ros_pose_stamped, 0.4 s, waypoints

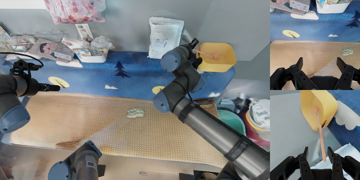R 665 -232 965, 75 -48 -46, -18 52 -84, 52. L 373 470 952, 47 1 -88, 1 -100 -1, 88. Camera 79 -2 1510, 48 8 -87, 9 -99 -5
right_pose: {position: {x: 0.6652, y: -0.2316, z: 0.9648}, orientation: {x: -0.275, y: 0.809, z: -0.406, w: 0.324}}
right_gripper: {position: 0.0519}
left_pose: {position: {x: 0.3727, y: 0.4701, z: 0.9521}, orientation: {x: -0.970, y: -0.002, z: -0.244, w: 0.005}}
left_gripper: {position: 0.0876}

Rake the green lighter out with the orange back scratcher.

right_pose: {position: {x: 0.6399, y: -0.2290, z: 0.9802}, orientation: {x: -0.275, y: 0.809, z: -0.406, w: 0.325}}
right_gripper: {position: 0.0517}
